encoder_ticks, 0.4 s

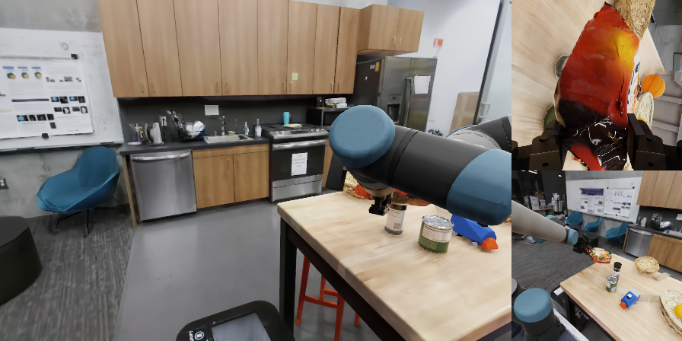R joints -165 -103 131 -129 -147 -16, 377 27 193, 32 -78 -53, 26 -47 84, 38. Camera 76 510 399, 84 -45 -30, -48 -88 -2
174,871,3544,584,374,1863,38

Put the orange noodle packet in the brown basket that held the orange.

-1,791,3533,355,586,1426,0
